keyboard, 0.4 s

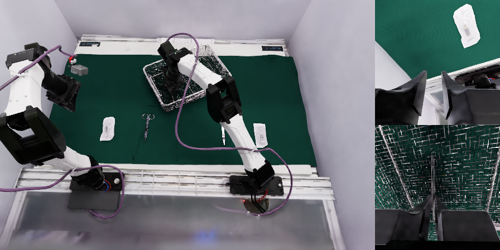R -78 844 613, -24 94 25, 94 16 31, 5. L -442 707 436, 8 98 17, 91 0 -42, 28. Camera 869, 0 89 45, 100 0 0

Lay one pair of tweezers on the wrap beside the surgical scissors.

R> d1 r3 s1 x5
